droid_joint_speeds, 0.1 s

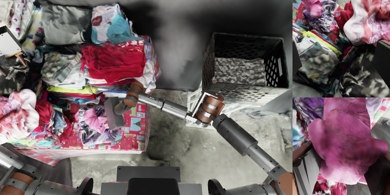R joints -22 111 28 -46 62 69 143, 341 226 207, -3 51 -86, -96 -25 -12, 37. L joints -61 41 51 -68 -136 113 128, 451 533 551, -22 -13 -97, -50 87 0, 71. Camera 54 13 1268, 36 1 -93, 1 -100 0

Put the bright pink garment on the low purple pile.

[-0.01, 0.00, -0.01, 0.02, 0.00, -0.01, -0.01, 1.00, 0.00, 0.00, 0.00, 0.00, 0.00, 0.00, 0.00, 0.00]
